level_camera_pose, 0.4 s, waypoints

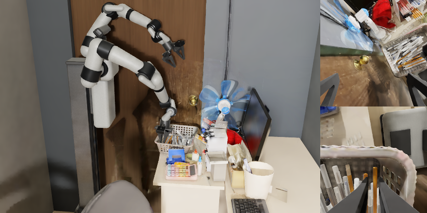R 14 854 1731, -12 97 -21, -97 -7 24, 14. L 108 417 1895, 56 83 -7, -60 34 -72, 89. Camera 909, 0 34 94, 100 0 0
R503713683488597479403493524014 L527604724556583493440534428089

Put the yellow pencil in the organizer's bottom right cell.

R502721684488597479404493525013
